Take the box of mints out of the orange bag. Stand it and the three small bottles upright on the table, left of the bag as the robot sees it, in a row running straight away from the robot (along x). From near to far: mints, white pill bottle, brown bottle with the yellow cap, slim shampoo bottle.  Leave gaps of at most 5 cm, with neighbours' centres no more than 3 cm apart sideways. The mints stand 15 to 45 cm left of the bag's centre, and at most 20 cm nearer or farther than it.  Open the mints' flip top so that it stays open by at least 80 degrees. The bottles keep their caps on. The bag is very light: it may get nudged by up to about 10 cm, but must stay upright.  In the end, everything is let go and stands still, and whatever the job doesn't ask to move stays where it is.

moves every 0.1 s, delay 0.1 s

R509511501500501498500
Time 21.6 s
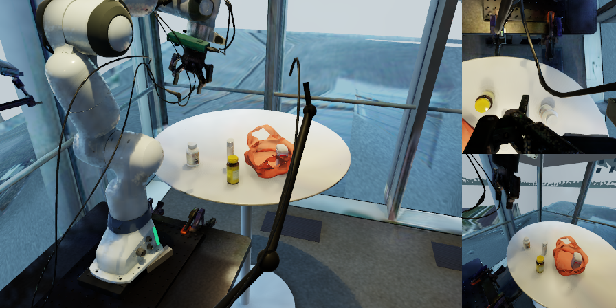C527 R460592556473595488411480541088e421522461

R517522502501502497500
R523531504501503496500
R522530504501503496500
R521527503501503495500
R521527503502503495500
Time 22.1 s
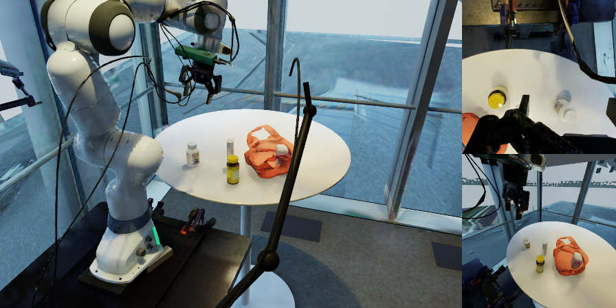C527 R470605557479597490412485545088e423522464

R522528503502503496500
R522528503501503496500
R523529503501503496500
R522528504501503496500
R522528503502503496500
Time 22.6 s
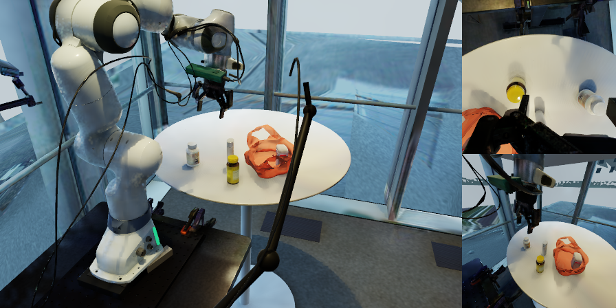C527 R482620559485599493414491550088e425522468

R522528503502503495500
R522528503502503495500
R521528503501503496500
R522528504501503496500
R521529503501503496500
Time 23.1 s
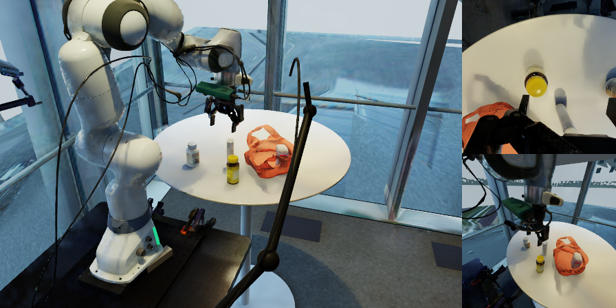C527 R493634560492600496416496554088e429522475

R518529503502503496500
R514525502502503496500
R511519502501502497500
R507515501501502498500
R506513501
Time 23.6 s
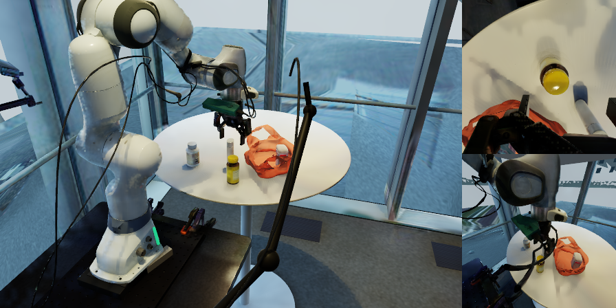C527 R500645561498600499419499558088e433523482

R504513501501501498500
R503510501
R502507501
R501506500
R502507501
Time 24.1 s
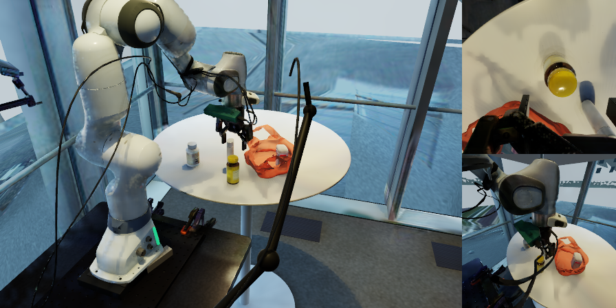C527 R501650561499600500419500559088e435523484

R501508500
R501508500
R500505500
R501501501
hold
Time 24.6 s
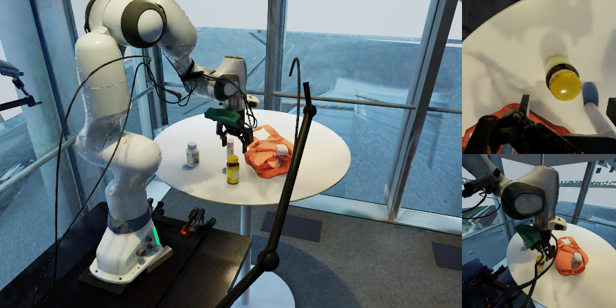C527 R501653561500600499419500559088e436524486

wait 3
R496510497
R493520493
R495526495
R499523499
R501517502
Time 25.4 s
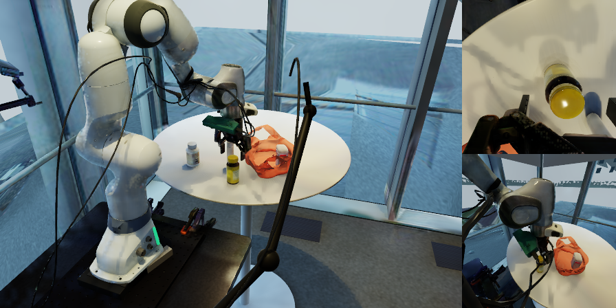C527 R500661559500600500419500559088e437524489

R500514501
R500511501
R499509501
R499508501
R499505501
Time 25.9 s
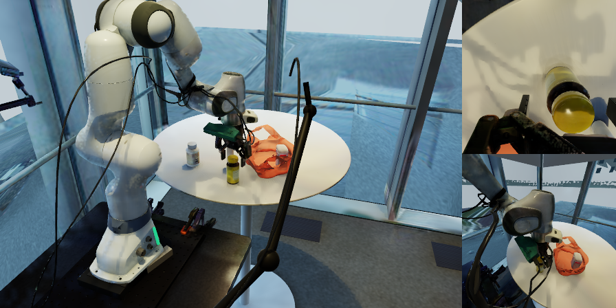C527 R500667559499600499419500559088e440526493

R499505501
R499506501
R499508501
R500506501
R500502501
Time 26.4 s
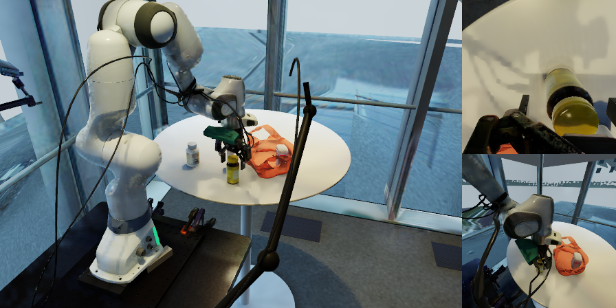C527 R500670559500600500419500559088e441526495

hold
hold
hold
R499499500500501500460
R499500500500501500460
R499500500500500500460
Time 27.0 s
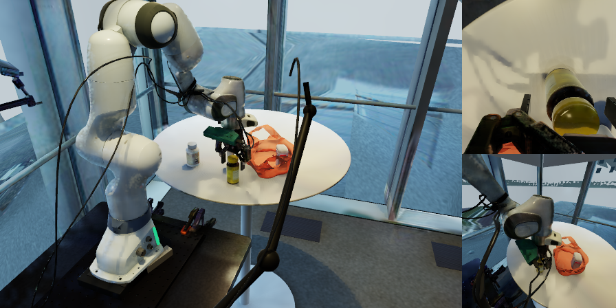C527 R500670559500600500420500559075e441527495

R500500500500500500460
R500500499500500500460
R500500499500500500460
R500500500500500500460
R500500500500500500460
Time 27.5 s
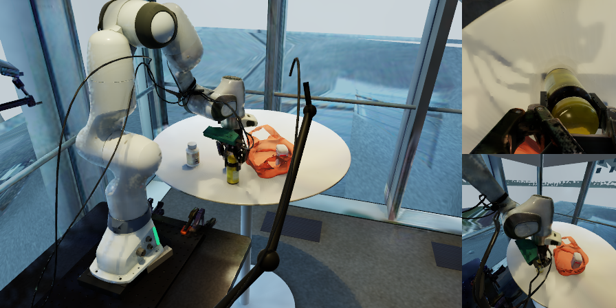C527 R500670559500600500419500559050e441526495

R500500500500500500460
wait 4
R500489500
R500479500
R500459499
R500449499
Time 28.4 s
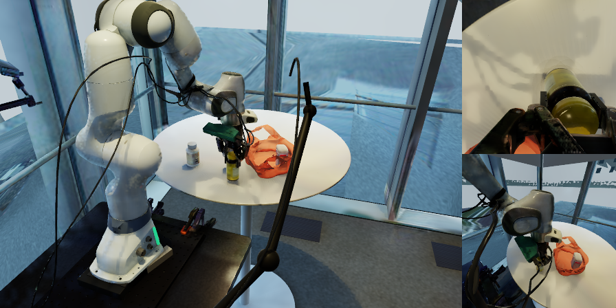C527 R499662560500600500419499559050e438525490

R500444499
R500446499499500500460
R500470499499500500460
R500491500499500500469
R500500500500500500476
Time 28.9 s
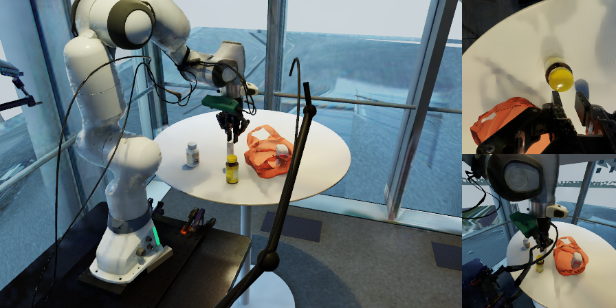C527 R499641559499600500419499559014e431522477

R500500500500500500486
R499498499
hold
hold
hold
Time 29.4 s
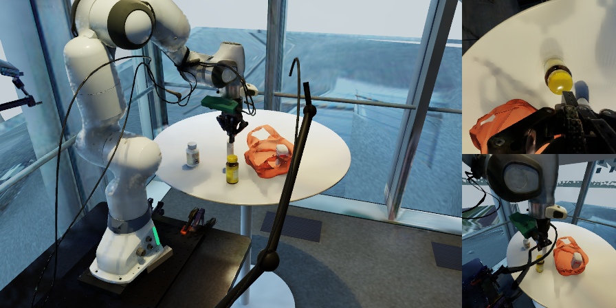C527 R499641559499600500419499559000e431522478

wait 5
R500504501500500500540
R500509501500501499540
R500514502500501499540
R499515501500500499540
R500516501500500500540
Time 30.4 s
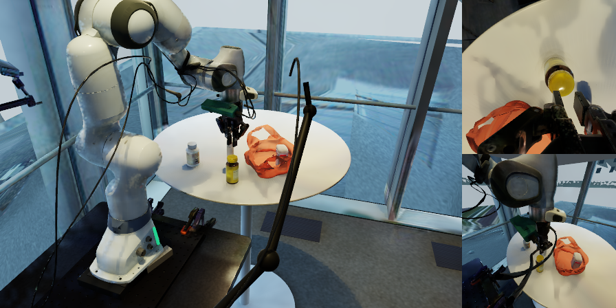C527 R499646560500600500420500560030e433522480

R500517501500500500540
R500520501500500500540
R500521501501499500535
R499523500501500500526
R499524500501500500516
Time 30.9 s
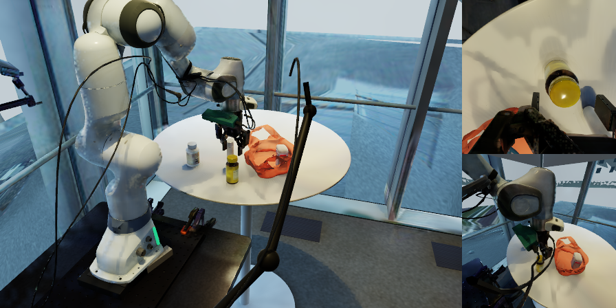C527 R499656560500600500420500560076e436524486

R500515500500500500508
R500512501
R500511500
R499515500
R499514500
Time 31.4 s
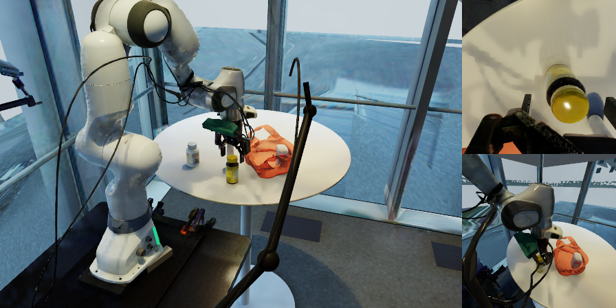C527 R499664560500600499420500560083e438525491

R499509500
R499507500
R500508500
R500505500
R499505501
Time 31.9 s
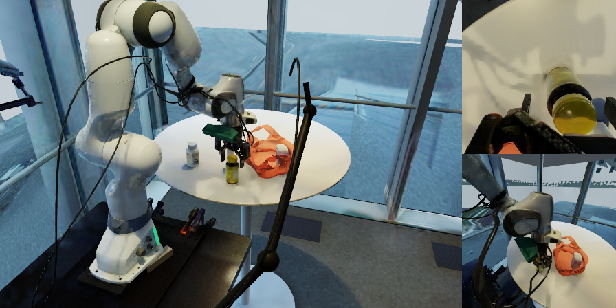C527 R499668560500600499420500560083e440526494

R499505500
R499506500
R499503500
hold
hold
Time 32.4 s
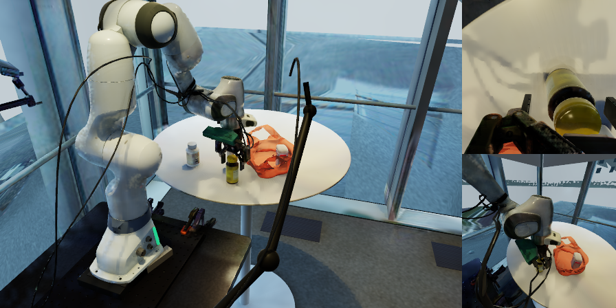C527 R499670560500600499420500560083e441527495

hold
R499499500500499500460
R499499500500500500460
R500500499500500500460
R500500499500500500460
R500500500500500500460
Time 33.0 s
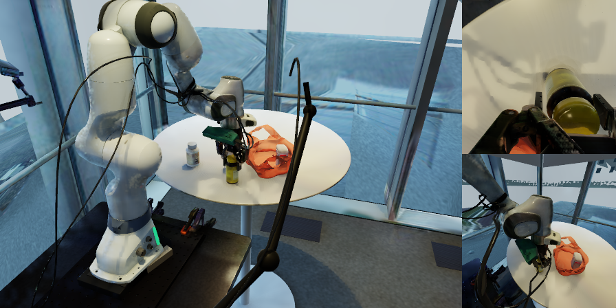C527 R499670560500600500420500560051e441527495

R500500500500500500460
R500500500500500500460
R500500500500500500460
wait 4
R500490500
R500479500
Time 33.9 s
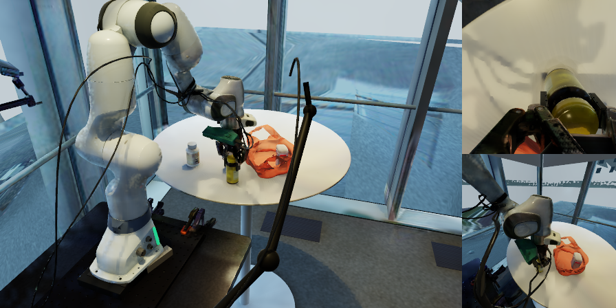C527 R499669560500600500420500559050e439526493

R500459500
R500449499
R500444498
R500446498
R500470499
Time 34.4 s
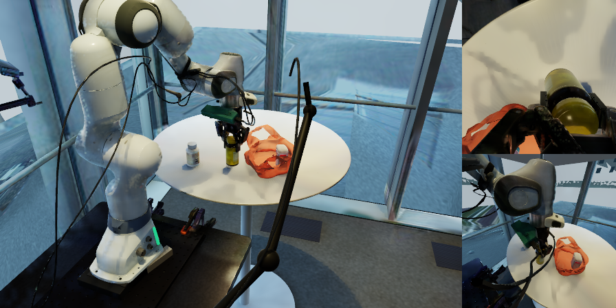C527 R499644560500600500420500559050e433523481

R500491500
R500507501
R501503502
hold
hold
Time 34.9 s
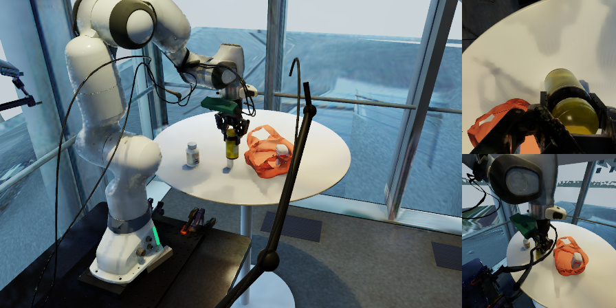C527 R499642560500600500420500559050e431522478

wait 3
R495487509500499500490
R490475519500498500490
R484476528500497500490
R483490530
R484502531500498501490
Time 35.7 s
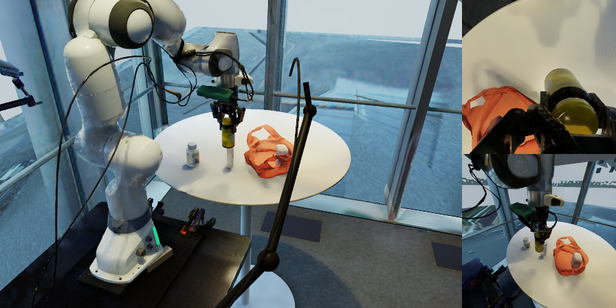C527 R493634569500600500418500557050e430522479

R484502533500498501490
R484500533500498500490
R483501532500498500490
R484502533500498500490
R484502532500498501490
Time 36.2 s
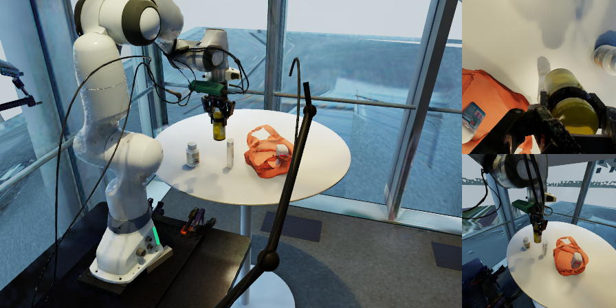C527 R485635586501600500415501553050e432524488

R484501532500498501490
R483501532500498501490
R484501533500498500490
R483501533500498500490
R483501532500498500490
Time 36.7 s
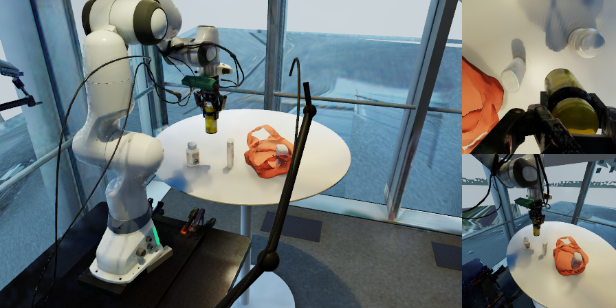C527 R476635602501600500413500550050e433526499

R484501532499498501490
R484501532499498501490
R484501533500498501490
R483501532500497500490
R483501532
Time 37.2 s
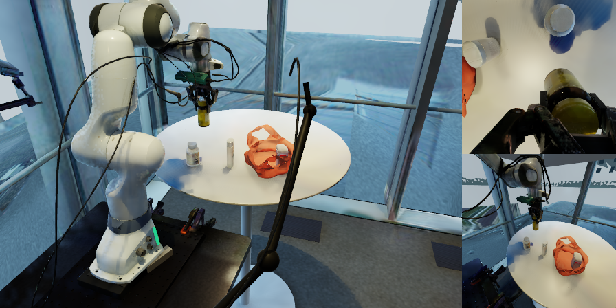C527 R468634618500600500411500546050e434531510

R484504533499498500490
R485506533500498501490
R486513530500498501490
R486518527500498500490
R491528518500498500490
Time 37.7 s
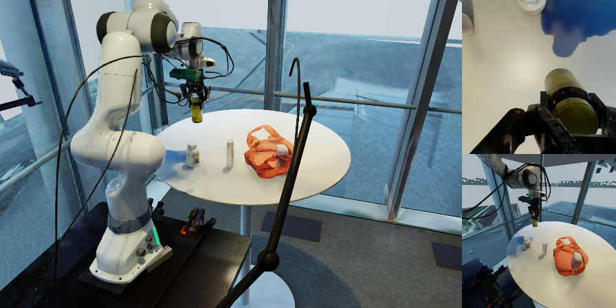C527 R460639633500600500409500542050e434538521

R496534511500497500490
R501537503
R501537502501498500490
R500534501501497500490
R500530501
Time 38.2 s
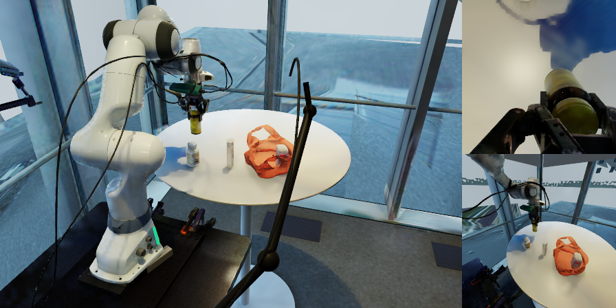C527 R459656636501600500408501538050e435544528

R500523501
R500518501
R500516501
R500514501500499501490
R500512501
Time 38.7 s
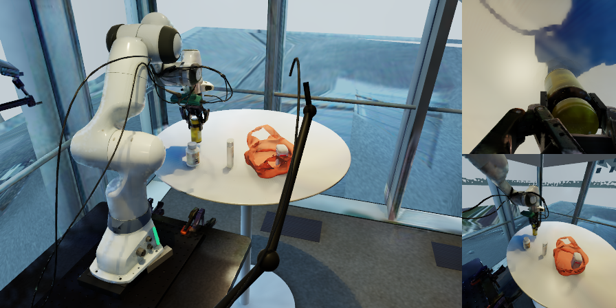C527 R458665636500600499407501537050e436547531

R500508501
R500507502
R500509501
R500510501
R500509501
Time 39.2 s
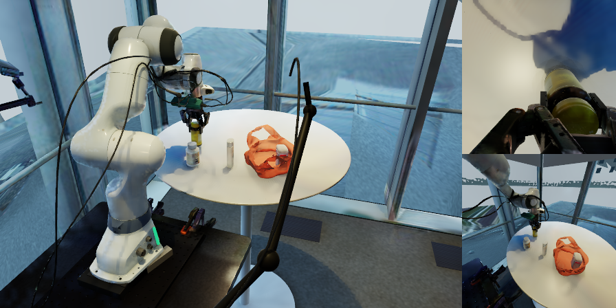C527 R459669636500600499407500537050e436548532

R500505501
R500503501
hold
hold
hold
hold
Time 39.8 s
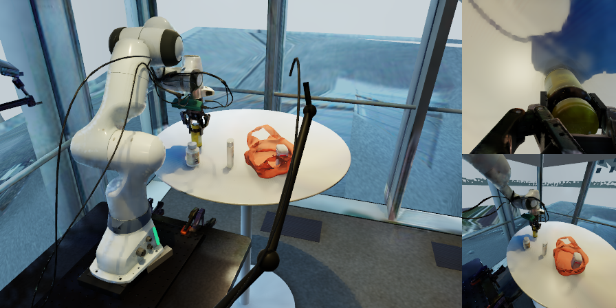C527 R459670636500600499407500537050e437549533

hold
hold
R500500500500500500537
R500500500500500500537
R500483500500500500537
R500466500500500500530
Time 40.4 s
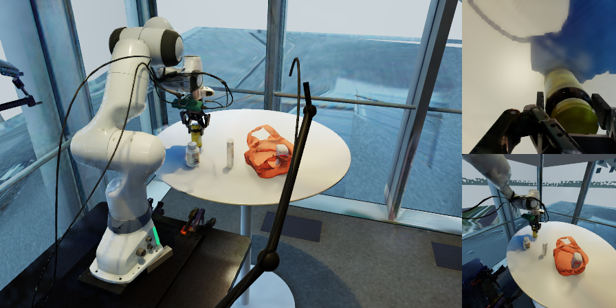C527 R459669636500600500407500537067e436547531

R500449488500500500521
R499449477499500500512
R500469467
R500486464
R501501462
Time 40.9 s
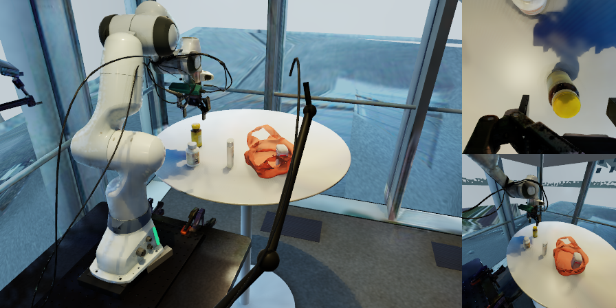C527 R458651626500600499407500537088e434537520

R501502463
R500502463
R500503463
R501504465
R501503470
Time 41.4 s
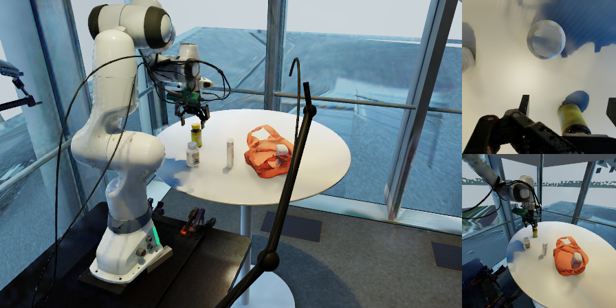C527 R458653610500600499407500537088e433531510

R500501477
R500501481
R500500484
R501500486
R500499489
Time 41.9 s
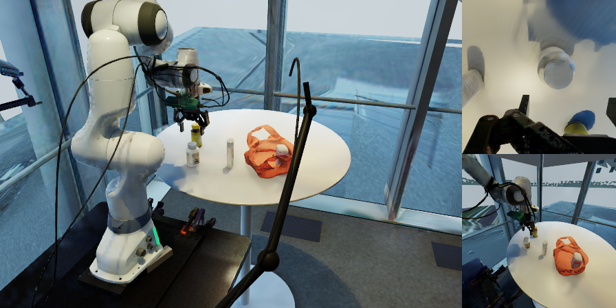C527 R458655599500600499407500537088e431527502

R500499491
R500499492
R501499491
R501499490
R501499491
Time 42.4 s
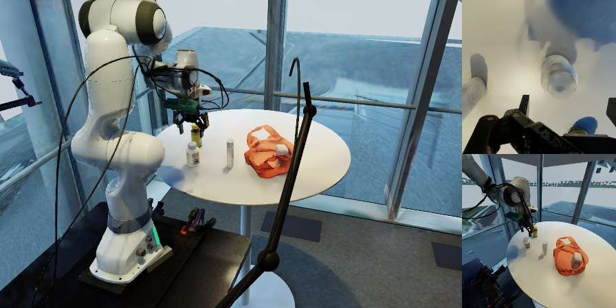C527 R458655596500600499407500537088e431526500

R500498494
R500498497
R500498498
R500498498
R500498498
R500499498
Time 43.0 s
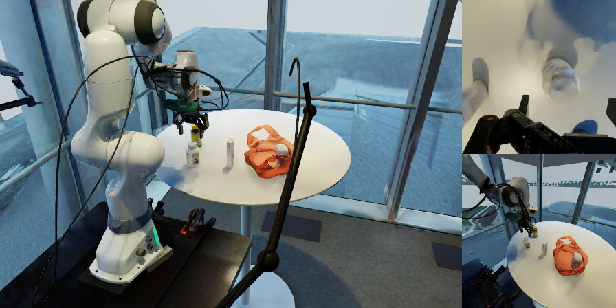C527 R458655594500600500407500537088e431526499

hold
hold
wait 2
R500510501
R500521502
R500529503
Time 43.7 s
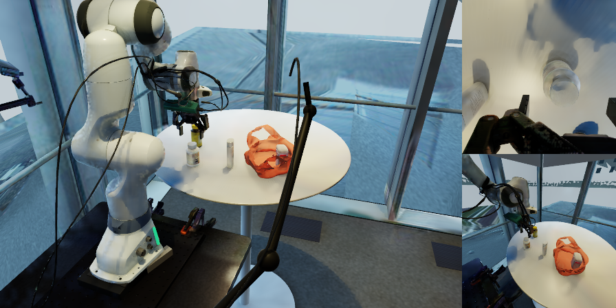C527 R458658594500600499407500537088e431526500

R500526502
R500517501
R500513501
R501513501
R501512501
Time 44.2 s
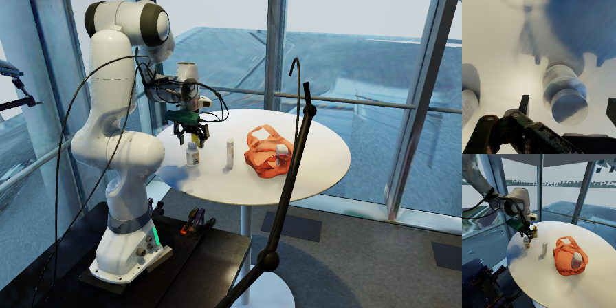C527 R458668594500600499407500537088e432529506

R500509501
R500505501
R500506501
R500507501
R500509501
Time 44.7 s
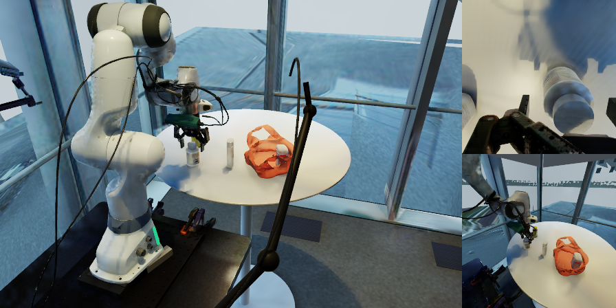C527 R458671594500600499407500537088e433530508

R500507501
R500503501
hold
hold
hold
R500501501501500500460
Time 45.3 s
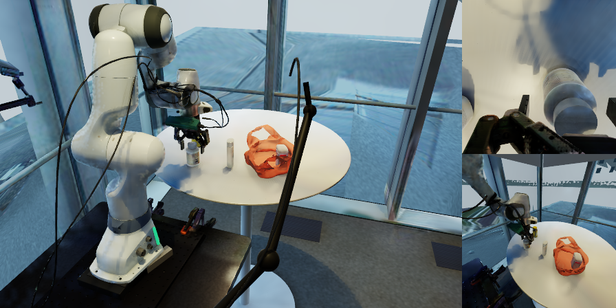C527 R458672594500600499407500537088e433531509

R500501501501500500460
R500501500500500500460
R500500500500500500460
R500500500500500500460
R500500500500500500460
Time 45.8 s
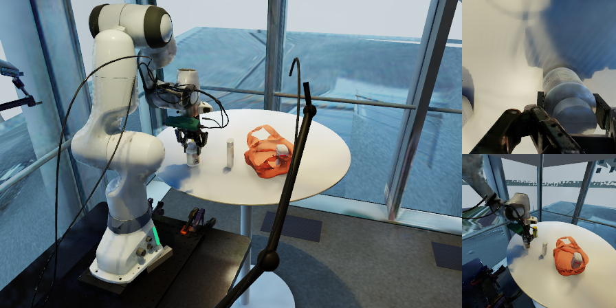C527 R458672595500600500407500537057e433531509

R500500500500500500460
R500500500500500500460
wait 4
R500489500
R500478500
R500480499
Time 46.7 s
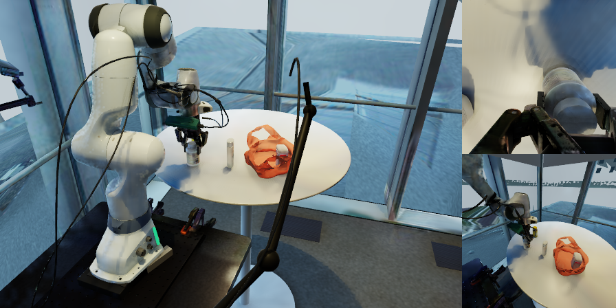C527 R458669595500600500407500537057e433530508

R500492498
R500504499
R500503501
hold
R500498500
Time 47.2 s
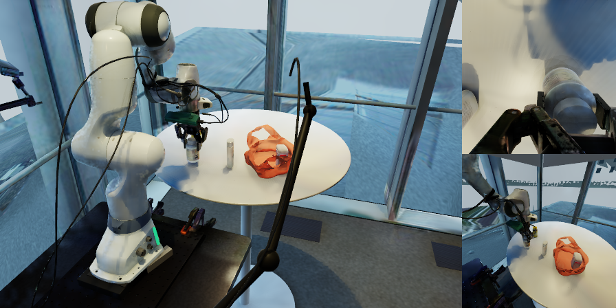C527 R458667595500600500407500537057e433529506

hold
hold
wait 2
R497489510
R494479520
R490481529
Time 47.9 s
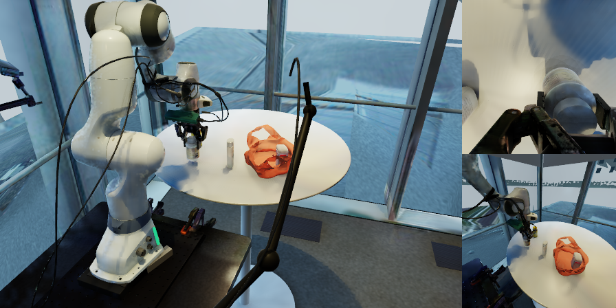C527 R457663599500600501407500537057e432530507

R490493530
R491506532
R492507533
R495503519
R496507514
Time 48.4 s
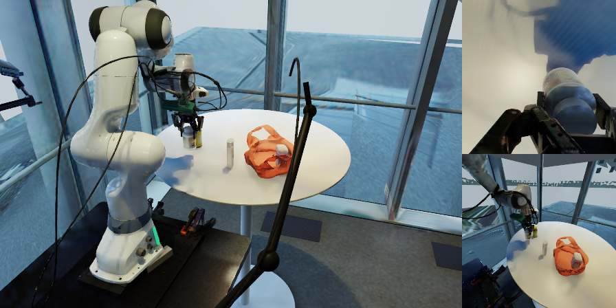C527 R453662613500600500407500537057e432533514

R497512513
R495515518
R497509511
R500507504
R500508502
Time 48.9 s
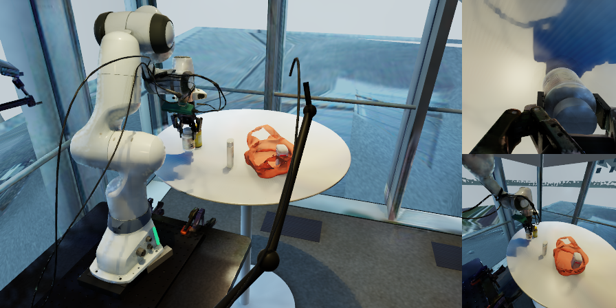C527 R452666617500600500407500537057e433537520

R500512502
R500511503
R500507503
R499506502
R499508502
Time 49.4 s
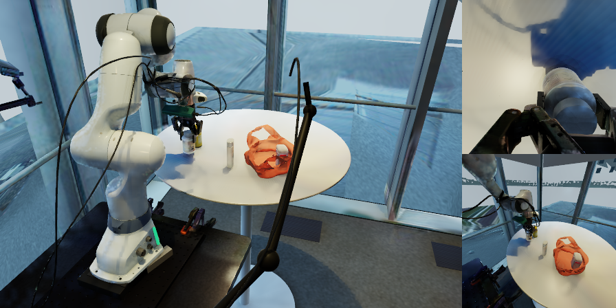C527 R452670618500600500407500537056e433538522

R500510502
R500507501
R500503501
hold
hold
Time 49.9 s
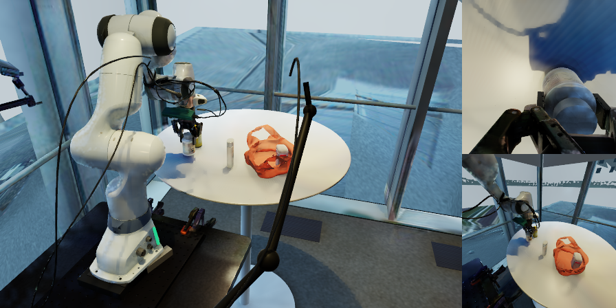C527 R451672618500600500407500537057e433539523

hold
R500500501500500500514
R500499501500500500514
R500489501500500500514
R500479500500500500508
R503460496
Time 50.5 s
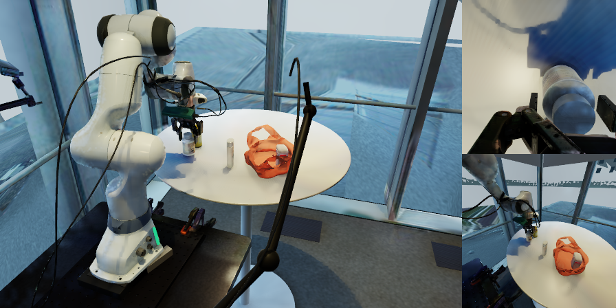C527 R452668619500600500407500537071e433537520

R505449494
R519454487501497500500
R531465481503495500500
R536486479504496500500
R530495481503497500500
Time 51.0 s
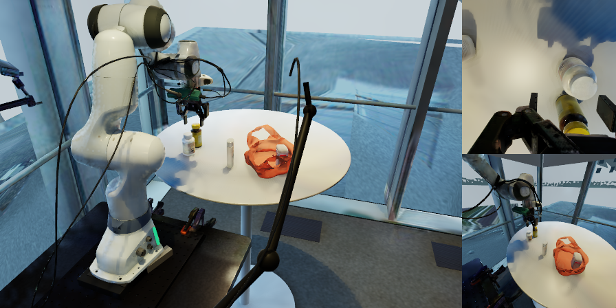C527 R463648612501600504405500533071e433530509

R524502484502497500500
R527502484503496500500
R529501483503496500500
R528502482503497499500
R527502483503497499500
